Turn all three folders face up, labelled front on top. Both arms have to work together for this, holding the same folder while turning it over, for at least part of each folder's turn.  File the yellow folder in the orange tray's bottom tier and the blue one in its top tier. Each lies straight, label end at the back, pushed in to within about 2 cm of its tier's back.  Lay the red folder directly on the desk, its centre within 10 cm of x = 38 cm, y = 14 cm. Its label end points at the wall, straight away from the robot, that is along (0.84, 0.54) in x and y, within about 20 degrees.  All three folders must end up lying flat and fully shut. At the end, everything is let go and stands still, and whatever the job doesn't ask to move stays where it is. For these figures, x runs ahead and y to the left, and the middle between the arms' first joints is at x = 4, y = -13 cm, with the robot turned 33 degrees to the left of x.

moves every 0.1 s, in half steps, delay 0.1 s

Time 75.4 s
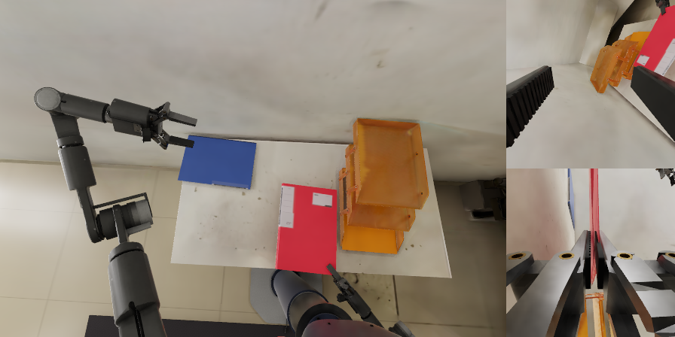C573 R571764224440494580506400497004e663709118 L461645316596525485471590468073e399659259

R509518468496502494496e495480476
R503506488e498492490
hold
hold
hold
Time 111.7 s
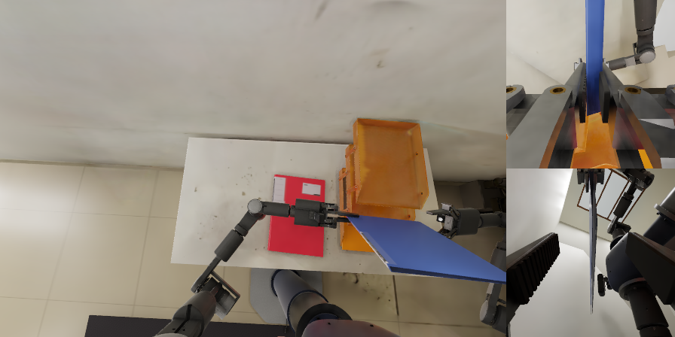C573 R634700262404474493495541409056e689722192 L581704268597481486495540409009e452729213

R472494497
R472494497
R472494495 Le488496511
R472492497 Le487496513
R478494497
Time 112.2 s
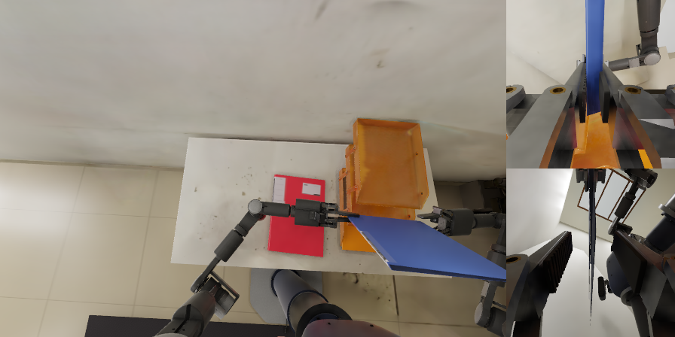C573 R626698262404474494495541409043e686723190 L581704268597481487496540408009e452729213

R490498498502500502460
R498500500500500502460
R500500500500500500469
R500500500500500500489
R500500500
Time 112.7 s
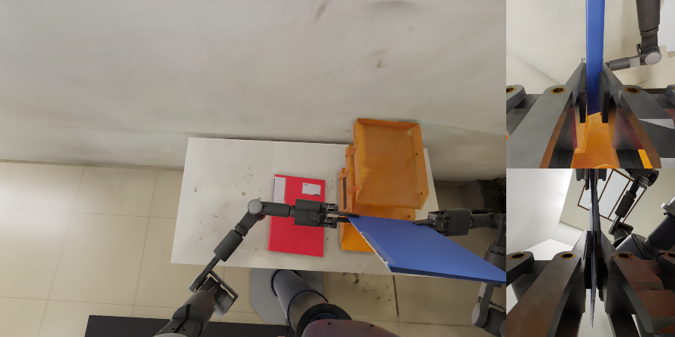C573 R624697262404473494494541409003e684724189 L581704268597481487495540408009e451729214

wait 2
R504504502492500500497 L504504502492500500491
R508508504482500503497 L508508502482500501491
R514514505472500503497 L514514499472500503491
R518516505464500504497 L518516499466500503491
R518518505462500504497 L518516499464500504491
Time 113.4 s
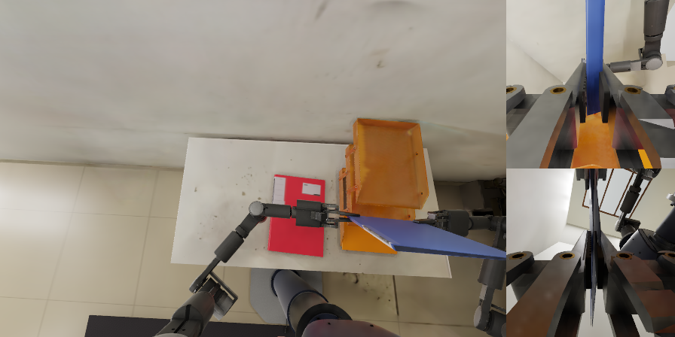C573 R626699263405470498494526404003e685724187 L583706268598481490495525403009e451729213

R518520507462500504497 L518516497464500504491
R518520505462500504497 L518516497464500504491
R518520505464500504497 L518516499464500504491e492500500
R520518505462500504497 L518516501464500504491e490500504
R518518505462500504497 L518518499464502506491
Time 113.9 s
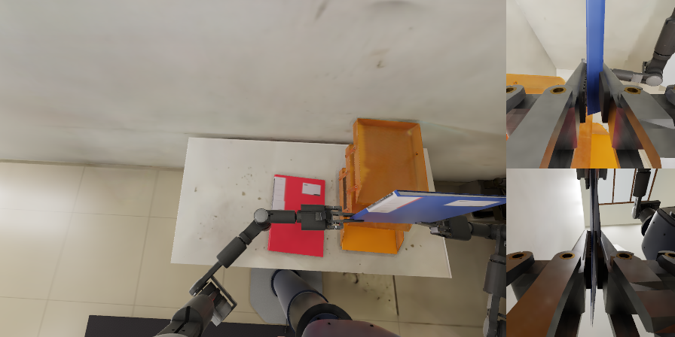C573 R632704265406468510493490401003e690722180 L588710268598482497495489401009e451730210

R518520505464500504497 L518516501464502506491
R518520505464500504497 L518514501464500504491
R518520505462500504497 L518514501464500504491
R518520505462500504497 L518514501464502504491
R518520503464500502497 L518514501466502505491
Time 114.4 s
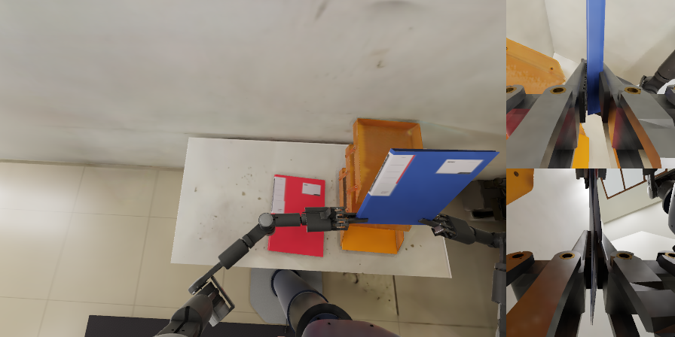C573 R636708268407469520494459409003e694720174 L593713269599485502495458410009e450730211

R518520505464500502497 L518512503464502506491
R518520503464500504497 L518512503464502504491
R518518503462502504497 L518512505464500504491
R518520503462502504497 L518512507464500506491
R518520503462500504497 L518512505464502506491
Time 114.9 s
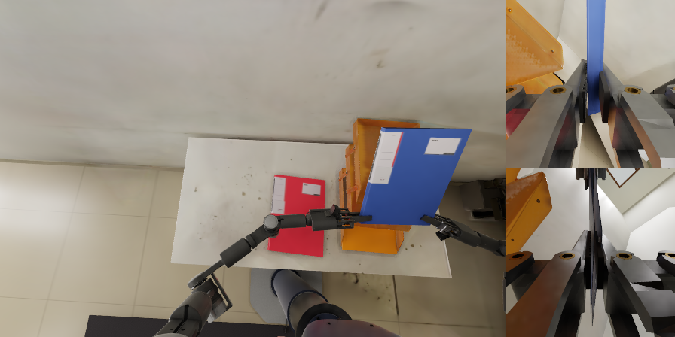C573 R642713270409475532496427431003e701715166 L598717270599490506497426433009e449728215

R514516503470500501497 L516510503472502503491
R512514501476500501497 L512508503478502503491
R508508500484500501497 L508506504486502501491
R506506500490500500497 L506504502492500500491e512502495
R502504500494500500497 L504504502496500502515e508504492
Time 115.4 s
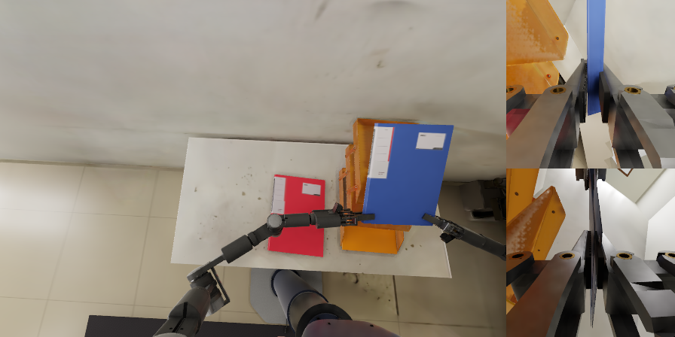C573 R645716271409481537497414450003e706711163 L601719271600494506498413451009e449727220

L500500502500500500515
L500500502500500500514
hold
hold
hold
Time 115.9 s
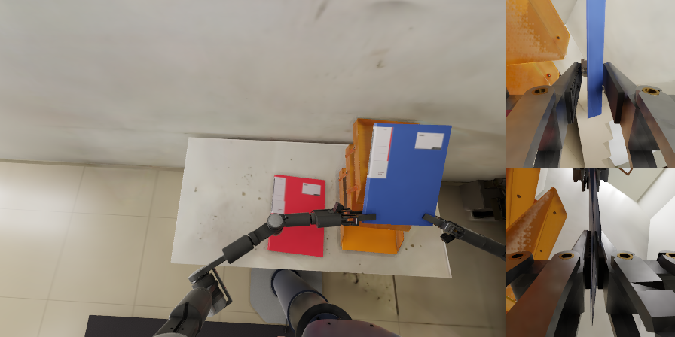C573 R645717271409482538497413451004e706711162 L601719272600495506498412452022e450727219

hold
L488500501500500500513
L476500501500500500513
L470502501500500500509
L470502501
L470502501
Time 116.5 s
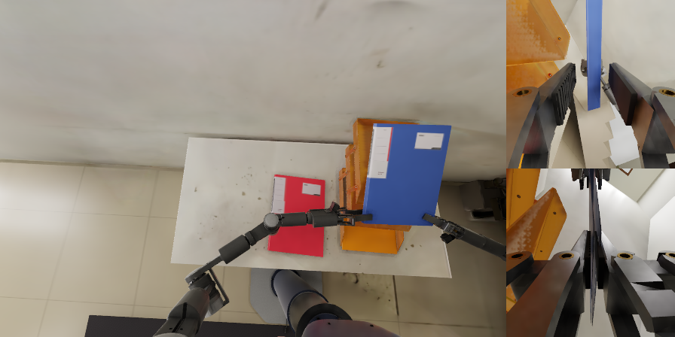C573 R645717271409482538497413451004e706711162 L598719272600495506498412452034e448727219

L470502503
L470502503
L476502501
L478496501500500500525e486502491
L476486501500500500525
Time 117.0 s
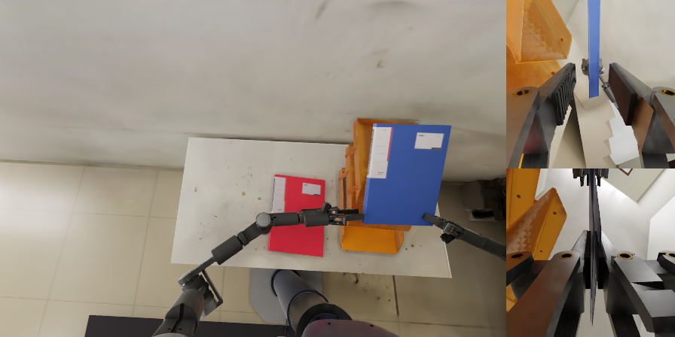C573 R645717271409482538497413451004e706711162 L591719272600495506498412452034e442727217

L476484503500498500518
L476486501
L476486501
L476484501
L476484501
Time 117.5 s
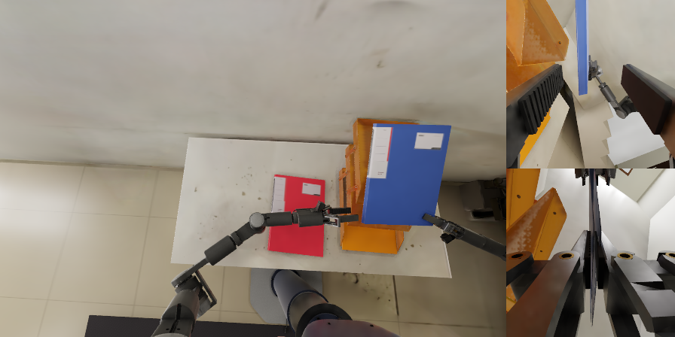C573 R645717271409482538497413451004e706711162 L584714272600494506498412453058e436726217

L480488501
R500498500 L480488501500500500516
R500494500 L482488503500500500516
R500494500e510492500 L484490503500500502512
R500496500 L486492501
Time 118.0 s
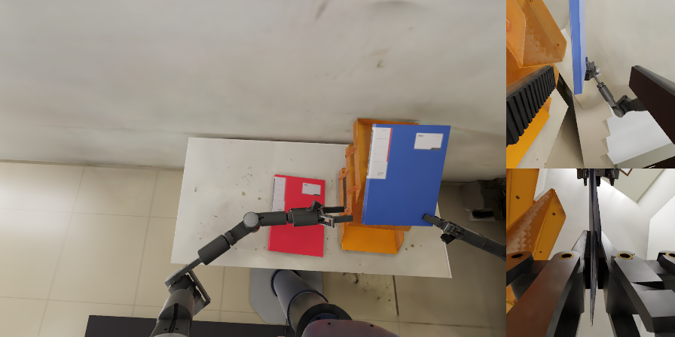C573 R645716271409482537498413451004e706710162 L579711272600494506498412453072e431725217

R500498498 L486492501
R500496498 L488492501
R500496500 L490492500
L490494500
R502496500 L492494500
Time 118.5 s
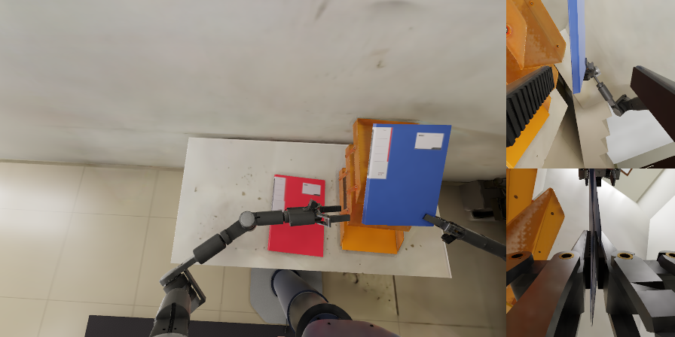C573 R645715270409482537498413451004e708709162 L576709272600495506499412452073e427723218

L492496500
L492496500
R500498500 L494496500
R500498502 L494496502
R500498500 L494496502
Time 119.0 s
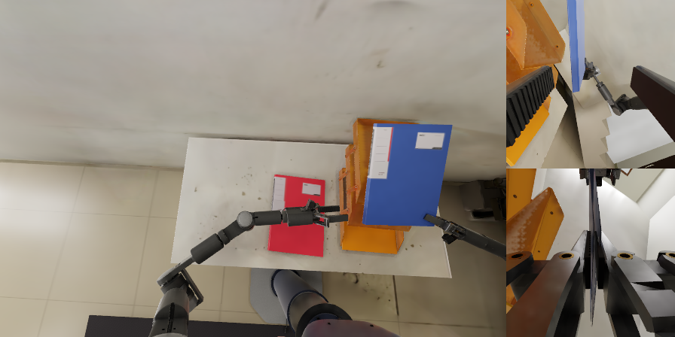C573 R645715270409482537498413451004e708709162 L574708272600495506499412452073e425723218

L496496500
R500498500 L496498500
L496498500
R500498500 L496496500
R500498500 L496496500
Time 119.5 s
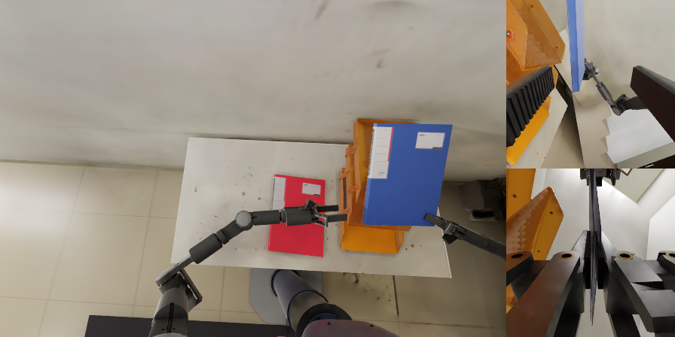C573 R645714270409482537498413451004e708709162 L573707273600495506499412452073e424722218

L496498500
R500498500 L496498500
L496498500
R500498500 L496498502
Re508492502 L496496502e488492509
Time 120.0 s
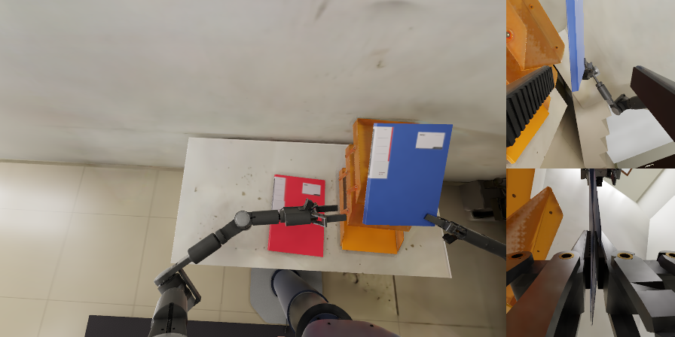C573 R645714270409482537498413451004e708709161 L572706273600495506499412452073e423722219

Re510492502 L496498500e490492508
hold
hold
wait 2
R500498500498500502496e498502500
R498498502492500504496e488510499
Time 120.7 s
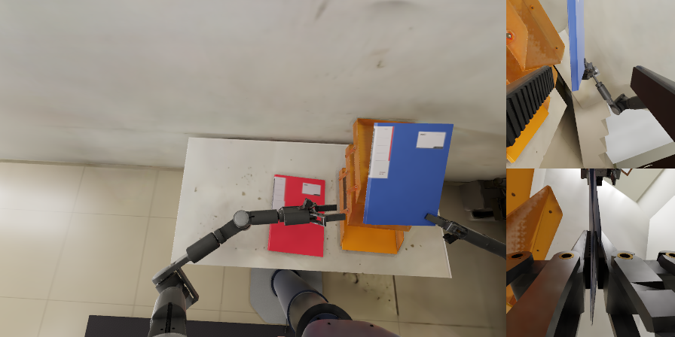C573 R645714271409482537498413452004e708709161 L572706273600495507499412453073e422721220

R498496504486500509496e474522497
R498496506481500515496e460532494
R498496508475502517496e450538492
R500496508471502519496e444540490
R502496506471502521496e440540493
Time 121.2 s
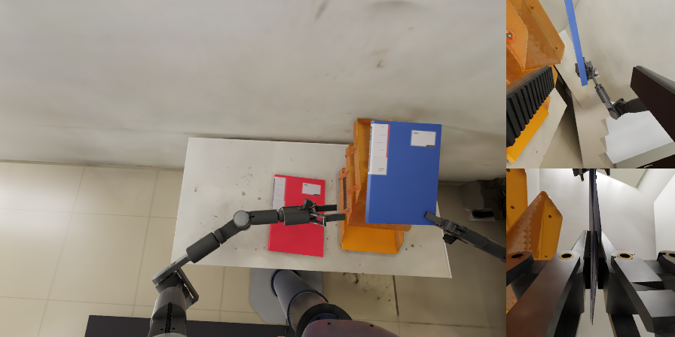C573 R645714272411480541508405470004e700715160 L572706273600495506499412453073e422721220

R502500508471502519496e440536495
R504500508473504519496e442532495
R504500506479504517496e450526496
R502502504483502513496e460520498
R502500504490502508496e476512499
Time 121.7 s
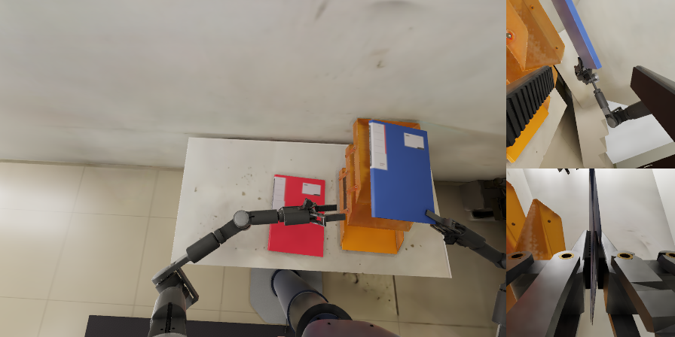C573 R645714273415477548523403494004e687722159 L572706273600495506499412453073e422721220

Re490504500
hold
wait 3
R502512500
R502524500
R502528500
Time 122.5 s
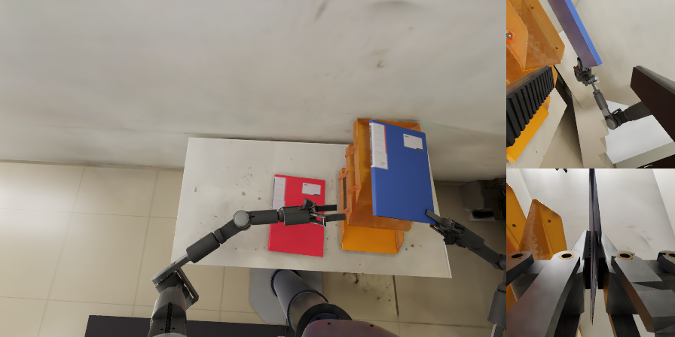C573 R646716273416476549525403496004e684724159 L572706273600495507499412453073e422721220

R502528500500500502496
R502528502
R502528502502500502496
R502516502
R502516502500500498496
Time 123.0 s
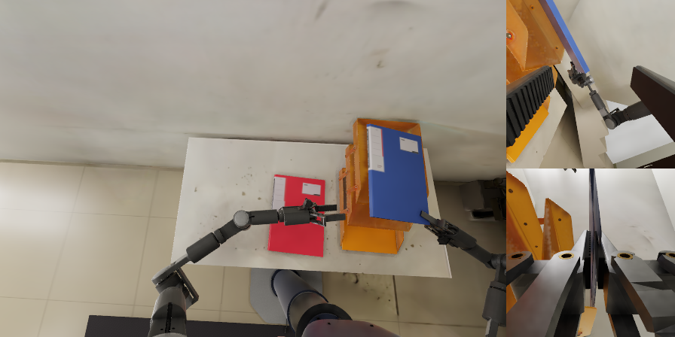C573 R646723273416475549527404495004e683725162 L572706273600495507499412453073e422721220

R504524500500500494496
R504528500498500492496
R504526500498500492496
R504526500500500492496
R504524500500500492496
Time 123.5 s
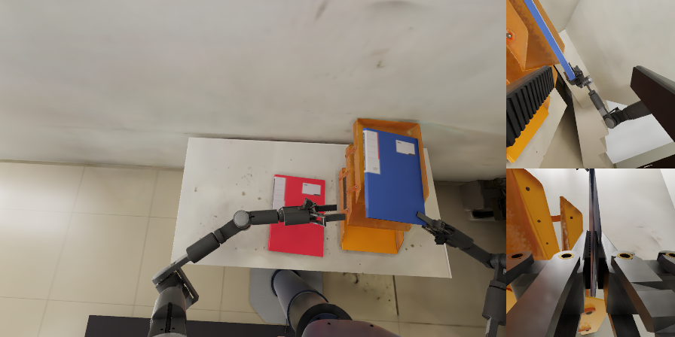C573 R647729273415480549521402496004e684724162 L572706273600495507499412453073e422721220

R502520502495498480496
R500518500493498468496
R500508496497500480522
R500502496500500494522
R500500500500500500518
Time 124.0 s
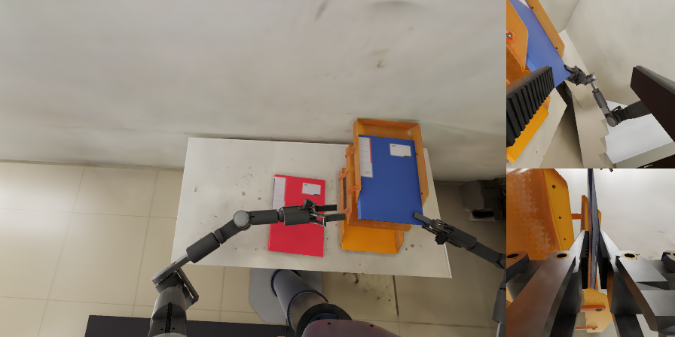C573 R647733273413495549505400499015e688722160 L572706273600495507499412453073e422721220

hold
hold
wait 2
R499502488
R497500476
R497500470
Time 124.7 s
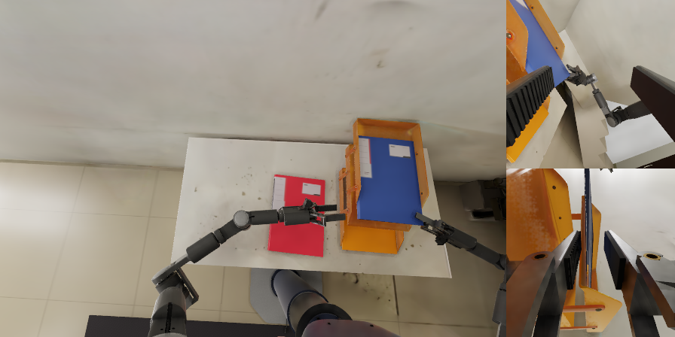C573 R647733272413495549505400499024e688722159 L572706273600495506499412453073e422721220

R497502470
R497502476
R497502474
R497502472
R497502472
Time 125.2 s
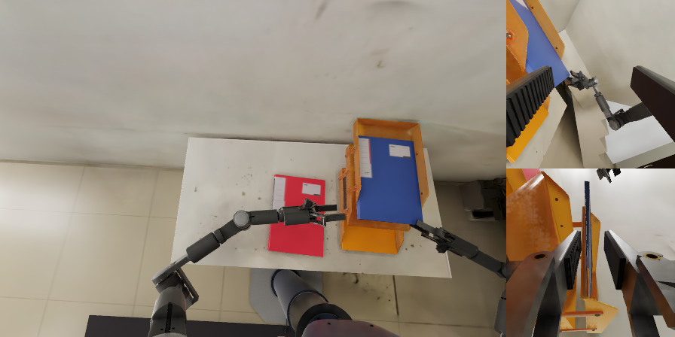C573 R647733265413495549505400499024e687721152 L572706273600495506499412453073e422721220

R497500470
R499500476
R497502488500500496488
R494504496498500494488
R492504498498500494479
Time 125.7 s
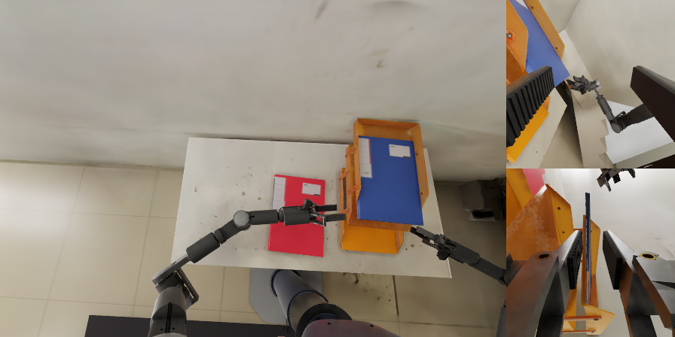C573 R646733260413496549504400499016e686720147 L572706273600495506499412453073e422721220

R492502500500500494488
R497500512
R501500524
R503500530
R503498528
